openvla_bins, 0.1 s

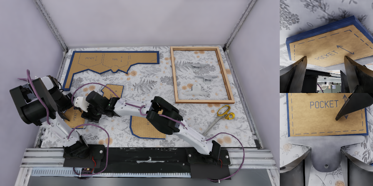R -274 125 891, -76 27 59, 7 -87 48, 51. L -372 120 903, 16 61 78, 74 -60 31, 70. Camera 855, -2 -49 -87

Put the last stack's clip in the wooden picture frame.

137 129 124 128 128 126 28 128 128 127 128 129 128 206
